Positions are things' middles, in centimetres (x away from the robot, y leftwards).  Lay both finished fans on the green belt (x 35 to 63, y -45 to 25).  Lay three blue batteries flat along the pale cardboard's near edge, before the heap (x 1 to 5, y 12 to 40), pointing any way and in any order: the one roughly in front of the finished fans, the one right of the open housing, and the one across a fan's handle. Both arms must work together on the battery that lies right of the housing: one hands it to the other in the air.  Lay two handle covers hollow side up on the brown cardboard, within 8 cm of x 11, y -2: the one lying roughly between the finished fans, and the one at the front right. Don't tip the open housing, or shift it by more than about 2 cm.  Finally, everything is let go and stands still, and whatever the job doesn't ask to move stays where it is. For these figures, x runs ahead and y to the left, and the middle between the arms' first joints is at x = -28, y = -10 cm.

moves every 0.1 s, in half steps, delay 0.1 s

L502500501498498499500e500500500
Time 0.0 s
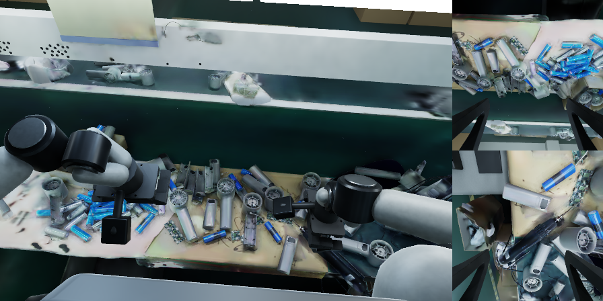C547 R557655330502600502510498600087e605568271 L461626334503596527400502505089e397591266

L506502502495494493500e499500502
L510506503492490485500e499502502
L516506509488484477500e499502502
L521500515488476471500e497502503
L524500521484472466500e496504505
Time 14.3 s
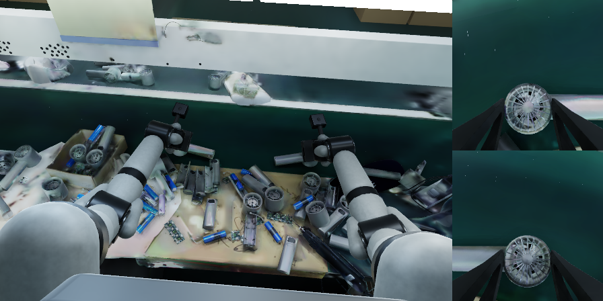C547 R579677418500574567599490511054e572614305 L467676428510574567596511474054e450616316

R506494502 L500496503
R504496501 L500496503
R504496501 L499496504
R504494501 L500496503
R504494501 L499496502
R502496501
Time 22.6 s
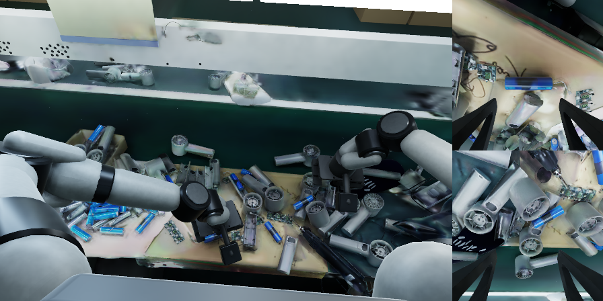C547 R573655363500599517400499508071e602577284 L498679343494598517406500465072e430579312

L504526493
L504520495
L505518497
L504516498
L504516498
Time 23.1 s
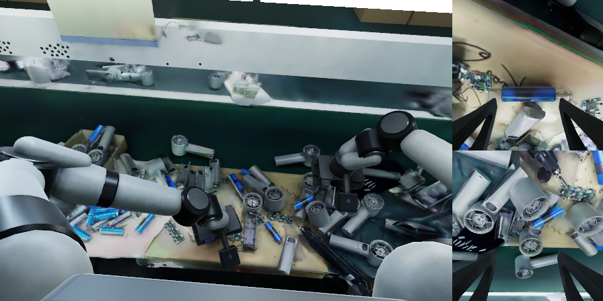C547 R573655363500599517400499508071e602577284 L498684343494598517406500466072e431582312

L503516497
L503516497
L504510498
L503506500
L504504498
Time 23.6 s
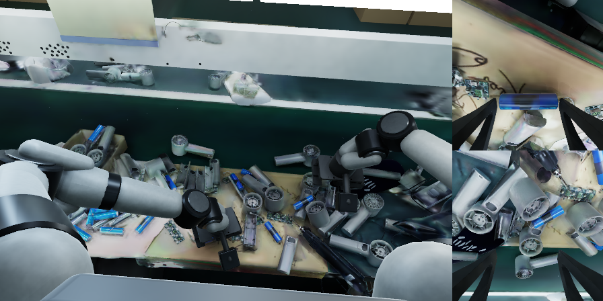C547 R573655363500599517400499508071e602577284 L498686343494598517406500466072e432583313

L504504498
hold
hold
hold
hold
R500498500500500500479 L500500500500502500460
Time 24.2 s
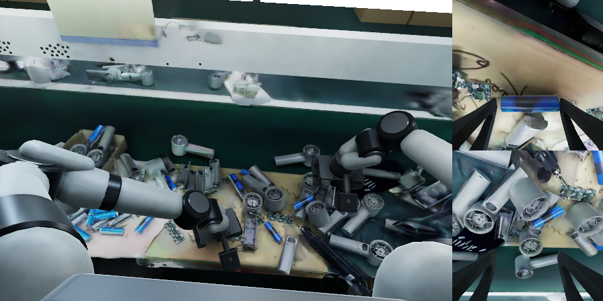C547 R573655363500599517400499508071e602577284 L499687342495598517406501466072e432584313

R500500500500500500479 L499500502500502500460
R500500500500500500486 L500500500500500500460
L500500500500500500460
L500500500500500500460
hold
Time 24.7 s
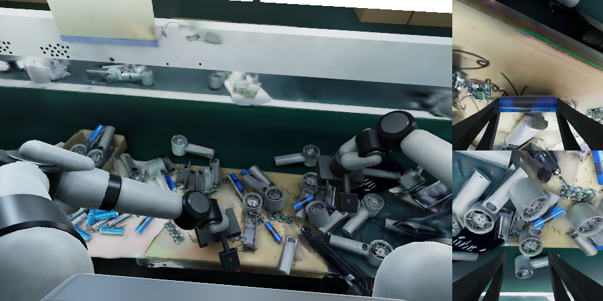C547 R573655363500599517400499507049e602577284 L499687342495598517406501466063e431583312

R476506498 L494478500
R451512496501500498500 L489458501
R436516496 L464448499500504500490
R430514499504500501500 L441454495499506502490
R439512501 L430460499
R442514498 L430470499500502500490
